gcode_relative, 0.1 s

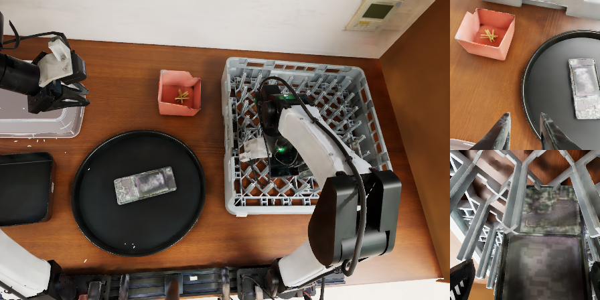R 301 -279 111, -6 -42 -91, 100 -2 -5, 92. L 384 205 241, 19 -64 -74, -97 -25 -4, 24. Camera 48 -12 760, 39 -15 -91, -3 -99 15

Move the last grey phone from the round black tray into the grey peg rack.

T1 G91 G1 X-1.3 Y12.8 Z8.6 A2.1 B0.4 C0.6 S91.4
T2 G91 G1 X0.0 Y0.0 Z0.0 A0.0 B0.0 C0.0 S25.3
